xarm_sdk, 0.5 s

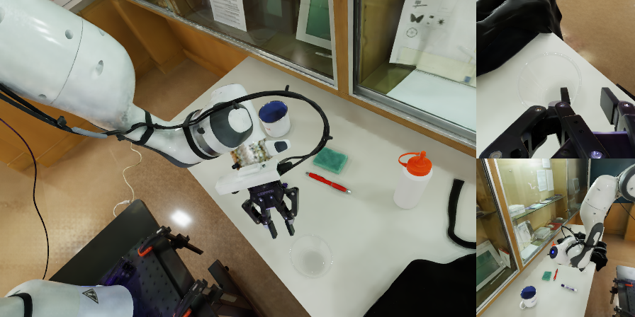R 436 -170 120, -36 -63 -69, -73 65 -21, 38. Camera 380 -383 700, 17 61 -77, 70 -63 -34
arm.set_servo_cartesian([436.4, -169.8, 119.9, -162.8, -43.8, -144.1])
arm.set_gripper_position(368)

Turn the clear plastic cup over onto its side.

arm.set_servo_cartesian([413.1, -206.9, 68.3, -163.9, -42.6, -143.3])
arm.set_gripper_position(367)
